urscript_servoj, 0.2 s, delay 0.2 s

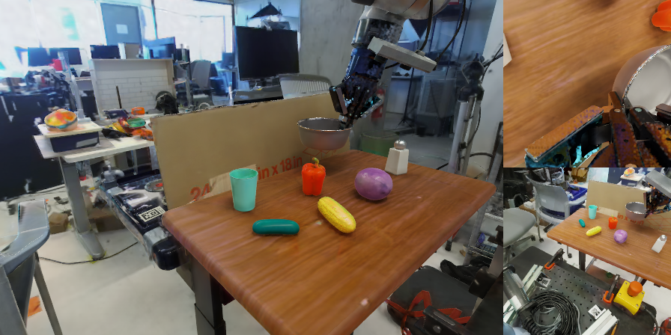R joints -10 34 -4 -98 23 132 -12, 672 -113 105, 9 24 -97, 29 92 26, 4. Camera 275 431 253, 76 -55 -35, -59 -81 -1
servoj([-0.1812, 0.5927, -0.0663, -1.7165, 0.4043, 2.3053, -0.2026])
rq_move(244)

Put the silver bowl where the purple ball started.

servoj([-0.2436, 0.4109, -0.0633, -1.9491, 0.3801, 2.2763, -0.4400])
rq_move(255)
